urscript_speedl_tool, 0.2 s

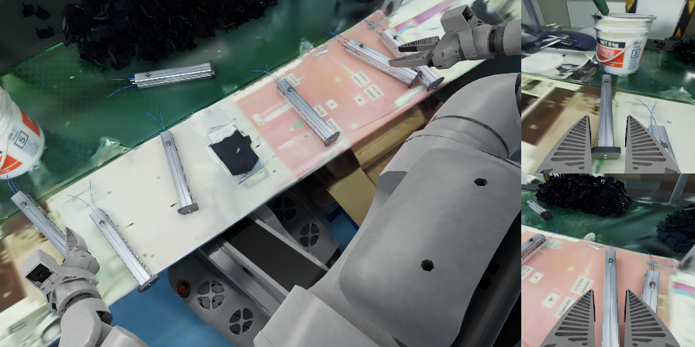R 401 758 660, -58 70 42, 58 0 81, 53. L -466 762 122, -62 56 55, 66 -1 75, 63. Base. Camera 834, 0 93 36, 100 0 0

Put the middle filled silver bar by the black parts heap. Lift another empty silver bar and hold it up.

speedl(in_tool([0.013, -0.002, 0.133, 0.00, 0.00, 0.00]), a=5) # right
rq_move(140) # right
speedl(in_tool([-0.014, 0.001, 0.130, 0.00, 0.00, 0.00]), a=5) # left
rq_move(119) # left
set_base([0.000, 0.000, 0.00])
